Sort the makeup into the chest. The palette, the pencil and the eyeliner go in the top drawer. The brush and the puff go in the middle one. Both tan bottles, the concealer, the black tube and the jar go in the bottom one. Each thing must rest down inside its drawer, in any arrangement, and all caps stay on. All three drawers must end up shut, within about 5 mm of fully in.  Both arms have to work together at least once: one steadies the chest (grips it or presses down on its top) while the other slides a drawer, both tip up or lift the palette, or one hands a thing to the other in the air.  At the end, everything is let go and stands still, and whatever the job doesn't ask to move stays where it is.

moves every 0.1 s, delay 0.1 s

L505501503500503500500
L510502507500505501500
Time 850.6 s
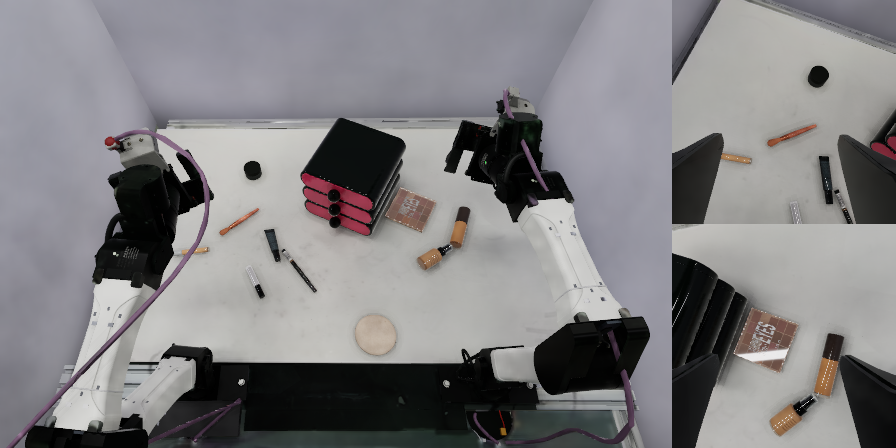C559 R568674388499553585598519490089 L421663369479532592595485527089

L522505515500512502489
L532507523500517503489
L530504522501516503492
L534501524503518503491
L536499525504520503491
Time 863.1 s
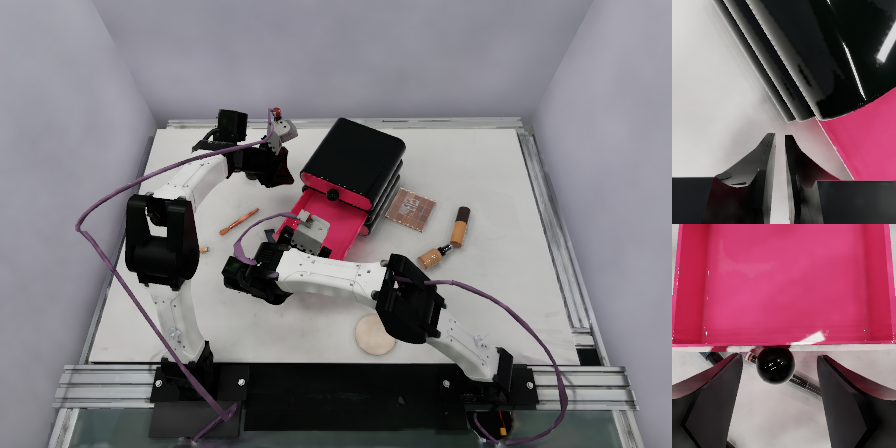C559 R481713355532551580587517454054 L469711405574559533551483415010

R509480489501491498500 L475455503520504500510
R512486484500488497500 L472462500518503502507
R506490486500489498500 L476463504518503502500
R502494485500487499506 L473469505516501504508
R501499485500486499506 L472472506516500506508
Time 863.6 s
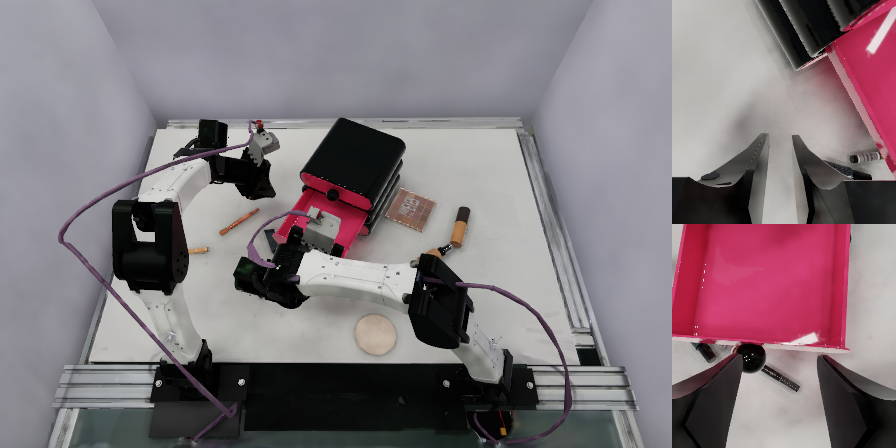C559 R487705351526551582592514463054 L458715399570564531553483417020

R505503481498484497500 L467476504514499508506
R500500484499486500500 L471472508516499507500
R498500485498486501500 L470474509515499508509
R499505485497485501500 L469477509515499508509
R502509483496483499500 L465480509514499510506
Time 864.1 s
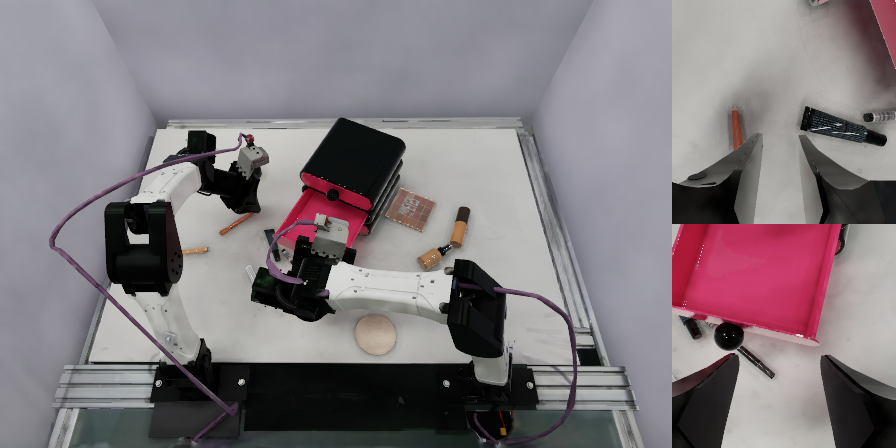C559 R492703345515550585597509478059 L447723393562573528557483420032

R499509485496485500500 L469477512515499508500
R496508486496484500505 L468479513515499509508
R496510487495484500505 L467482513515499509508
R499514486495482499500 L463486512513498510506
R497512488495485500500 L468481516515499509500
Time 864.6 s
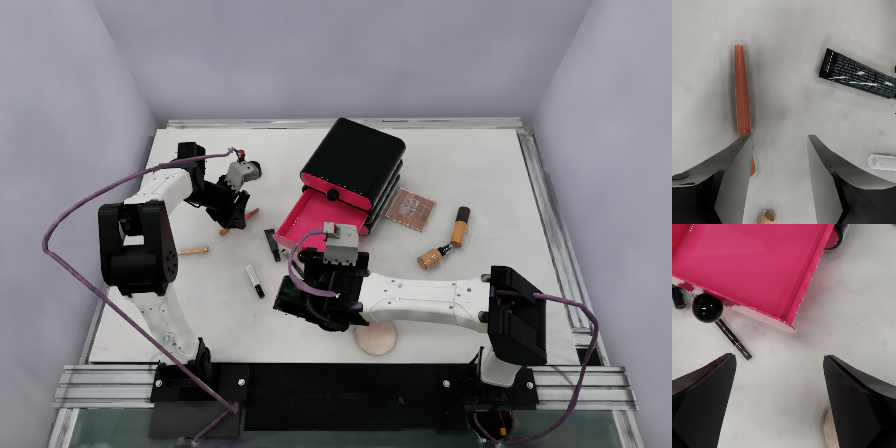C559 R498705340503553585600503494064 L436730387551582524562484423043

R498512487495481500500 L478474523517500506500
R500514485494477499500 L489469526518502503500
R507519481493473498506 L495466529519502501500
R507517481493471498506 L497465529519502500500
R503515481493469499507 L497465530519502500500
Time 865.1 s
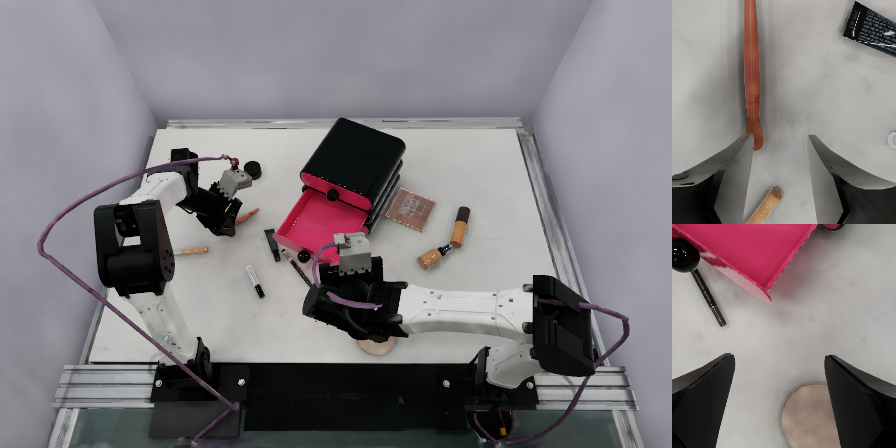C559 R505709334488558581599497517067 L430733384545586523565486425043

R503516482493469498500 L497465530519502500500
R503517482493468498505 L497466529518502499500
R504517481493468497500 L498470527516501499500
R504517480493467497505 L500478523513501499500
R504517479493467497500 L502487518509501499500
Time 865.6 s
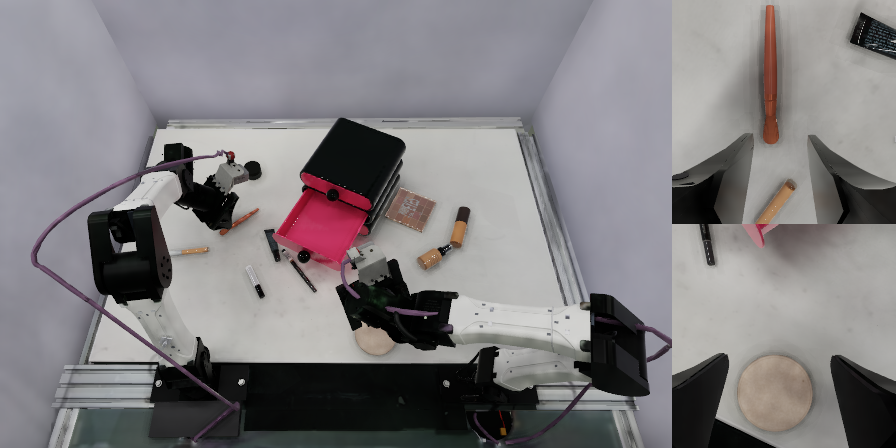C559 R514713328467565568588494548075 L428727388545584531564495423043

R505517478493467497505 L502494511505501499500
R506518477493466497500 L502498505
R507517477493466498505 L502499502
R509518476492466497500
R509518475492467496505 L501502499
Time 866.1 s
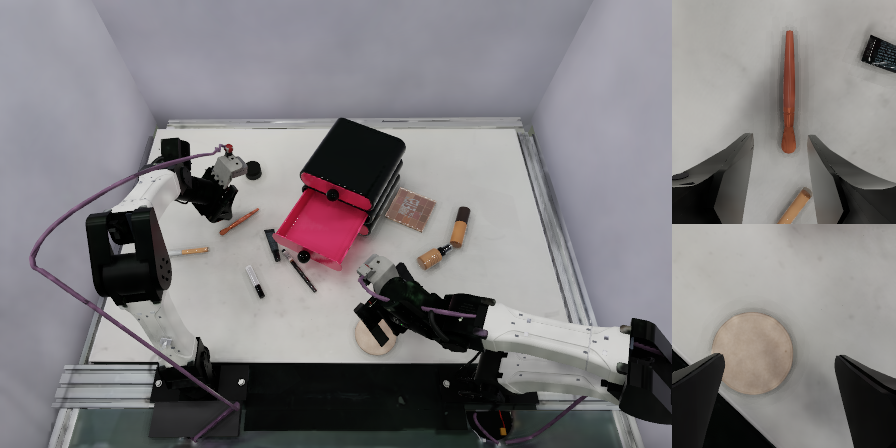C559 R521718323452571551567493574081 L429724392546581537563500423043

R507517476492469496500 L501503498
R505517477493472496500 L501503497
R501514482494479498500 L501503498
R499512484494482499500 L500503498
R498510486495485500500 L500503498
